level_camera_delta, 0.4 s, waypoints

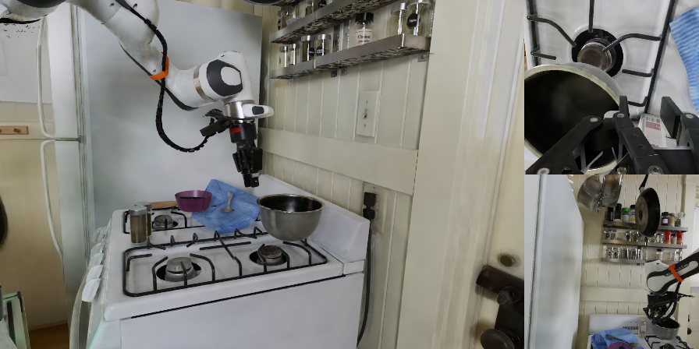R -22 180 859, 20 97 -12, -47 20 86, 35. Camera 361, 1 18 98, 100 -4 0

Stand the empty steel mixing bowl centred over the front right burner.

R556504519495493514501
